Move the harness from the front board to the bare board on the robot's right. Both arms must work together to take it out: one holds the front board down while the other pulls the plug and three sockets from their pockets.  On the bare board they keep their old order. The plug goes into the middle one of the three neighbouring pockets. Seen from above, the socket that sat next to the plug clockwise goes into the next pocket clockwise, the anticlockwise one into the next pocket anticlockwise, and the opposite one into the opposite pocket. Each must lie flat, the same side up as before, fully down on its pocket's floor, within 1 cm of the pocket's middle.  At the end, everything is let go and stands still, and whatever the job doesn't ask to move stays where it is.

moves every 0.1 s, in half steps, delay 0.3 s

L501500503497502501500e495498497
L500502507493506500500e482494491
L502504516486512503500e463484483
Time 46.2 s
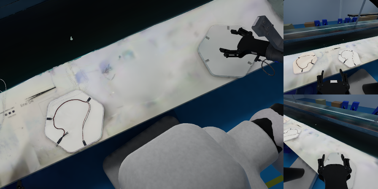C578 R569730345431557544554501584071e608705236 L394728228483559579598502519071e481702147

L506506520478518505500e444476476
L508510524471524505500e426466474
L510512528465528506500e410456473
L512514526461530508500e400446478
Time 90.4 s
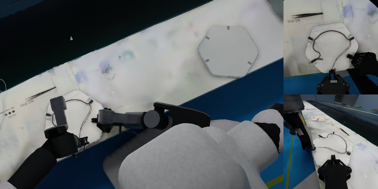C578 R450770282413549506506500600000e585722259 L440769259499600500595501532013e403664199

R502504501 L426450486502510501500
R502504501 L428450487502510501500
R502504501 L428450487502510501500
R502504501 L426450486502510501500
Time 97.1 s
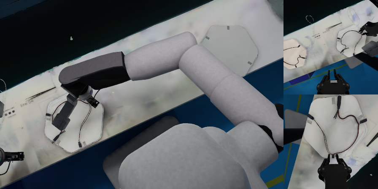C578 R448770300500600500422500562020e523679314 L397739248500600500600500507017e407641175

R500500500500500500493
R500500500500500500493
R500486500
R500470500
R501440503497500505493
R503420502492500509493
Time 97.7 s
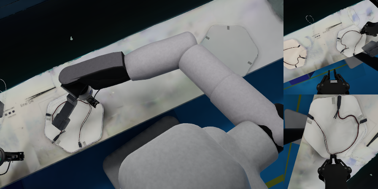C578 R448769299500600500422501562008e524678315 L397739248500600500600500507017e407641175

R505410508489502510493
R507410507490502508493e532438539
R511412509492500509493e534432536
R512410518495498511493
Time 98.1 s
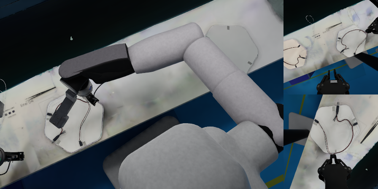C578 R449758299497600496422501562008e527673319 L397739248500600500600500507017e407641175

R516412515492500509493
R518412512489500510493
R518414512491500511493e547442523
R518412512491500511493e546436520
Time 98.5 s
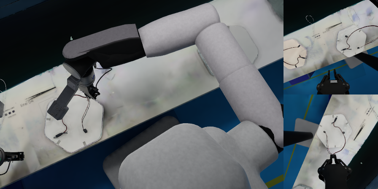C578 R452741300492599488422501562008e534663325 L397739248500600500600500507017e407641175

R519412519493500510493
R521412516492502509493
R520412510492502509493
R520412510491500511493e544444505
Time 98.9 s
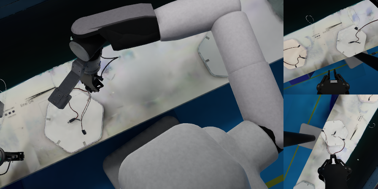C578 R455724301485597480422501562008e543653330 L397739248500600500600500507017e407641175

R520414510491500511493e547438501
R520414520495502508493
R512448510497500505493
R501480506
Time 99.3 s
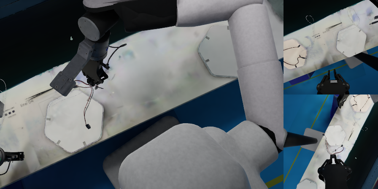C578 R460707302479594473422501562008e552645332 L397739248500600500600500507017e407641175

hold
hold
hold
hold
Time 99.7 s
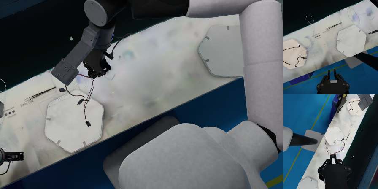C578 R461698304476593471422500563008e557640332 L397739248500600500600500507017e407641175

hold
hold
hold
hold
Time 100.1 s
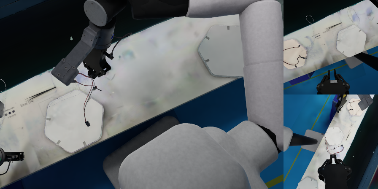C578 R461698304476593471422500563008e557640332 L397739248500600500600500507017e407641175

R503500502e504502500
R511502512497504501493e517508504
R520504527493510503493e534516506
R531508541492516505493e553524506
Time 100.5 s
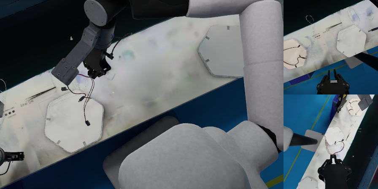C578 R462698304477593471422500563008e557640332 L397739248500600500600500507017e407641175

R542512553492522505493e569530504
R556516565491526503493e583534501
R569520573490530505493e595538492
R583524577490534505493e608538484
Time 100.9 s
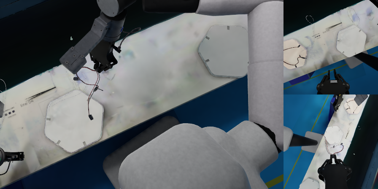C578 R466699310472591469427501568008e565643332 L397739248500600500600500507017e407641175

R599530578491536503493e614536471
R612532577493538500493e617530459
R626536574494540498493e617524447
R636536569495542497493e617516433
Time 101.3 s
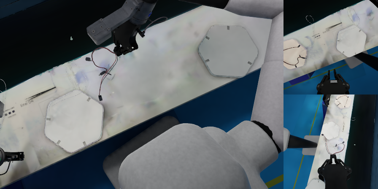C578 R484703327462588471446504584008e587651329 L397739248500600500600500507017e407641175

R646536561499542494493e612508422
R651530550501542491493e604498412
R656528539503540488493e594488406
R655522529504538486493e582478403
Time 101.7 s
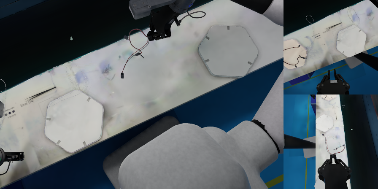C578 R506709339456587478468507594008e607654319 L397739248500600500600500507017e407641175

R650516518504536486493e568472401
R643510511505534484493e555464404
R635508501505530482493e541460410
R619502496504526483493e530462420
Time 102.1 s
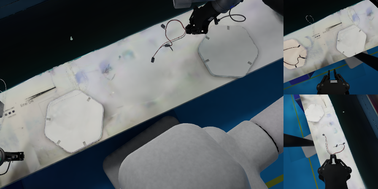C578 R540714347460591493498506600008e626651298 L397739248500600500600500507017e407641175

R601498494505522484493e521466430
R581494493504518486493e512470444
R559494493502512489493e507476459
R535498497502508494493e504486476
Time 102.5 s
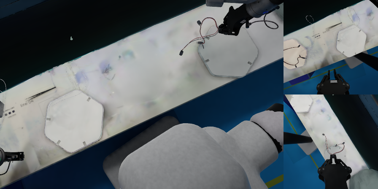C578 R562714346469595502515503599008e633645284 L397739248500600500600500507017e407641175

R516500498e502494489
R504500500
hold
hold
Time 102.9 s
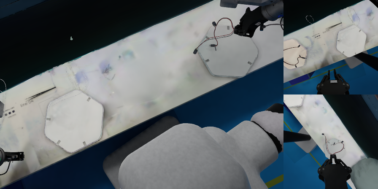C578 R572713345474596506523500597008e634641276 L397739248500600500600500507017e407641175

hold
hold
hold
hold
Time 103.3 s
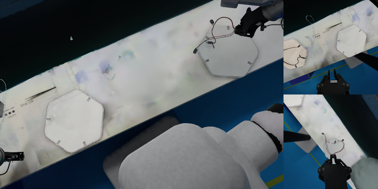C578 R572713345475597506523500597008e634641276 L397739248500600500600500507017e407641175

hold
hold
hold
R511516502499502497493e500498500
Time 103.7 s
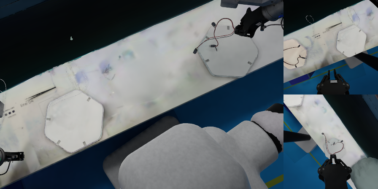C578 R572713345475597506523500597008e634640276 L397739248500600500600500507017e407641175

R539556506499510494493e499496497
R574602500495518490493e500494496
R600626486491524485493e500494493
R602616475491522485493e500494496
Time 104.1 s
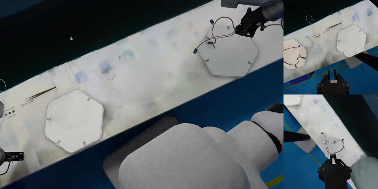C578 R574716346476597507524499597008e634640276 L397739248500600500600500507017e407641175

R573578476493514488493e500494496
R533534486496506495493e499496497
R506510494
hold
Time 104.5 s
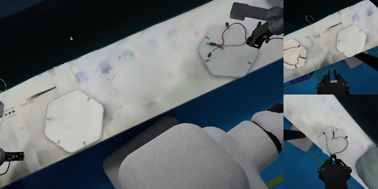C578 R593739344487599506538500592008e634639276 L397739248500600500600500507017e407641175

hold
hold
hold
hold
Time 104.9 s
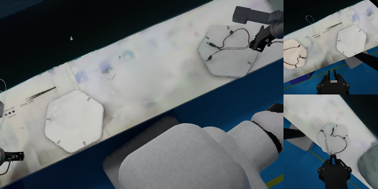C578 R594740344487599505539500592008e634639275 L397739248500600500600500507017e407641175

R504516498500504500493e501502503
R513556494498512496493e497512519
R526598481492520490493e494522539
R539620468488522485493e490528548
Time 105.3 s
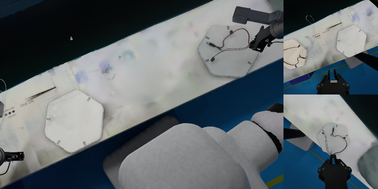C578 R594740344487599505539500592008e634639276 L397739248500600500600500507017e407641175

R547610461489518484493e490528546
R537574469493512486493e492520531
R515532484495504492493e496510514
R501506498
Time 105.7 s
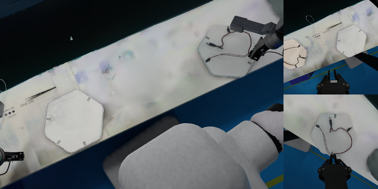C578 R600759340495600503552500586008e633643282 L397739248500600500600500507017e407641175

hold
hold
hold
hold
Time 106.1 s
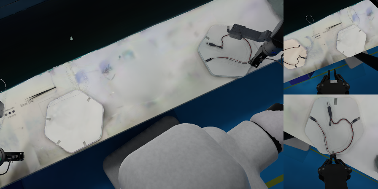C578 R604766337500600500555500584008e632645286 L397739248500600500600500507017e407641175

R498502503
R498506503
R498508503
R496508502
R495506504
R495506504
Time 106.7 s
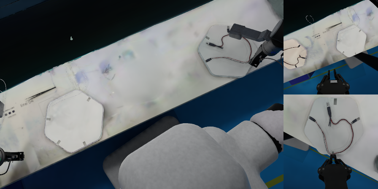C578 R603766338500600500555500584008e632645286 L397739248500600500600500507017e407641175

R497506505
R498508503
R499508502
R498506499
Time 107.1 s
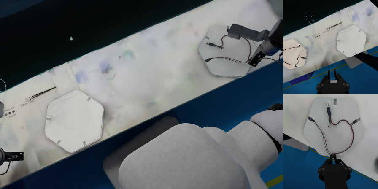C578 R603768338500600500555500584008e632646287 L397739248500600500600500507017e407641175

R498504499
R500504500
hold
hold
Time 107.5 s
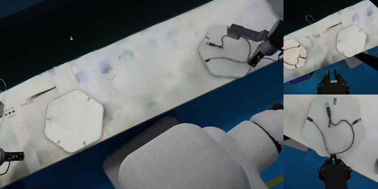C578 R603769338500600500555500584008e631647288 L397739248500600500600500507017e407641175

R498504499
R498504499
R500504500
R500504500
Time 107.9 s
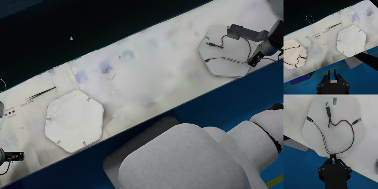C578 R603769339500600500555500584008e631647289 L397739248500600500600500507017e407641175

R500506500
R501506498
R501506498
R501506498
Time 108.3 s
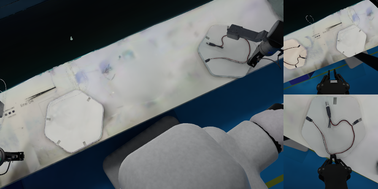C578 R603770339500600500555500584008e631647289 L397739248500600500600500507017e407641175

R498508499
R498508499
R501504498
hold
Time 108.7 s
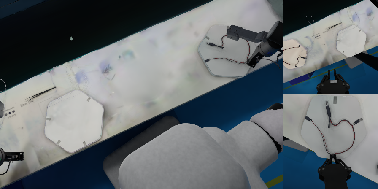C578 R603771339500600500555500584008e631647290 L397739248500600500600500507017e407641175

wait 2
R501494498500498500520
R501486498500498500520
R471470515500494500516
R444456528500490500500
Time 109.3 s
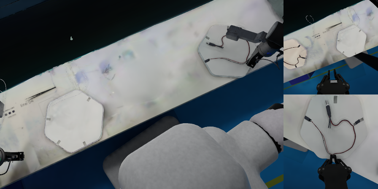C578 R603771338500600500554500584011e631648290 L397739248500600500600500507017e407641175

R422450540502486504500
R422450540502486504500
R423448538502488501500
R423448538502488501500
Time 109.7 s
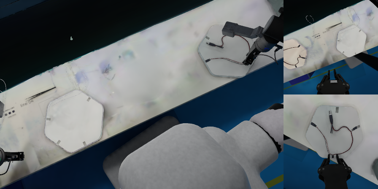C578 R597765341501600499550500586027e630648291 L397739248500600500600500507017e407641175

R422448540502486501500
R425450539502486501500
R423450538502486504500
R425448539503488502500
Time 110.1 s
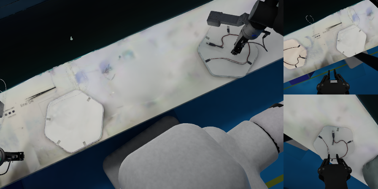C578 R583755348501600499543500590027e628650296 L397739248500600500600500507017e407641175

R453468525502494501500
R478488512
hold
hold
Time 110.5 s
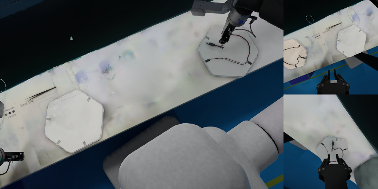C578 R569746355500600500535500594027e624653303 L397739248500600500600500507017e407641175

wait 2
R497514501e497502505
R489552502499496502500e485510519
R486594500497494501500e470518535
R489616498e460522543
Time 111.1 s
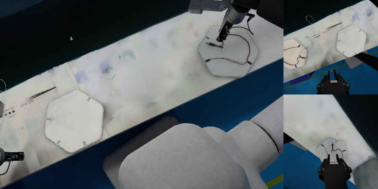C578 R568746356500600500535500594027e621654306 L397739248500600500600500507017e407641175

R496608500e461520539
R501570503501500498500e473512528
R503530502e488504511
R502506501
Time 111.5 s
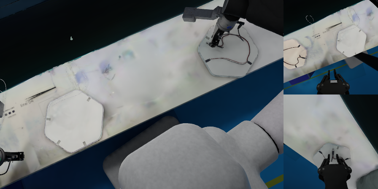C578 R565764357499600500533501595027e617657310 L397739248500600500600500507017e407641175

hold
hold
hold
R500500500500500500474
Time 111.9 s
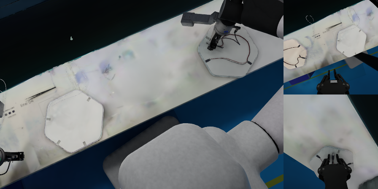C578 R565770357500600500533500595027e615658313 L397739248500600500600500507017e407641175

R500500500500500500474
R500500500500500500485
R500500500500500500493
R500500500500500500493
R500500500500500500493
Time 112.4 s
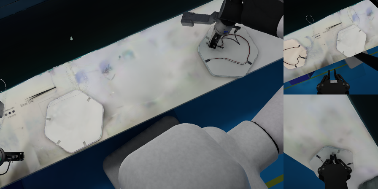C578 R565770357500600500533500594009e614658313 L397739248500600500600500507017e407641175

R496490514500514500493
R492482528500528500493
R488474540501532498493
R487474539501532498493
R491484525502518501493
R498496511
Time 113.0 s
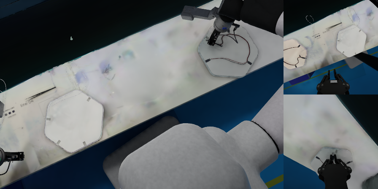C578 R565768360500600500545500589009e613658314 L397739248500600500600500507017e407641175

hold
hold
hold
R501504498
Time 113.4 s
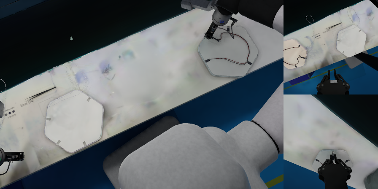C578 R563765364500600500554500584009e612659315 L397739248500600500600500507017e407641175

R500506500
R500508500
R498508499
R499510497
R501510498
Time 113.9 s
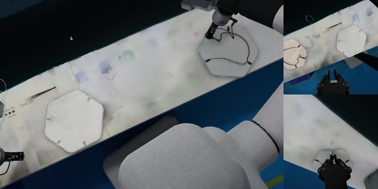C578 R563766364500600500554500584009e612659315 L397739248500600500600500507017e407641175

R501508498
R501508498
R500508500
R501508498
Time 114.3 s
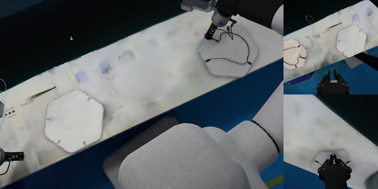C578 R563767364500600500554500584009e611659316 L397739248500600500600500507017e407641175

R499506497
R501506498e494492506
Re494492506
R500498504
